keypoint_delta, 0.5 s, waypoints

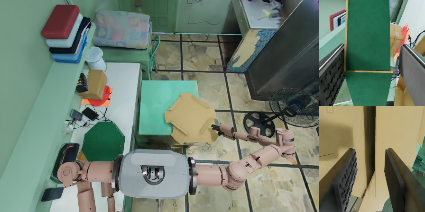R 476 1281 403, -60 62 50, -47 -79 40, 26. L -375 1145 73, -20 -11 97, 22 96 16, 47. Camera 1345, 0 90 43, 100 0 0

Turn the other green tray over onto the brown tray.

R501501499502503498497496502 L465472433456513484484543504
